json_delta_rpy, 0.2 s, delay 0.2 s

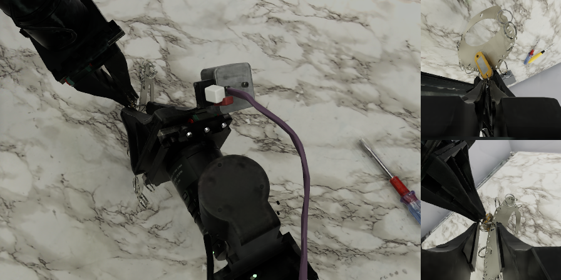R 358 163 189, 63 77 -6, 69 -60 -40, 23. L 367 190 204, 13 -31 -94, 80 -52 29, 2. Camera 134 -4 755, 36 14 -92, 37 -93 0

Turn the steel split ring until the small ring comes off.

{"right": {"grip": 0.21}, "left": {"grip": 0.00}}
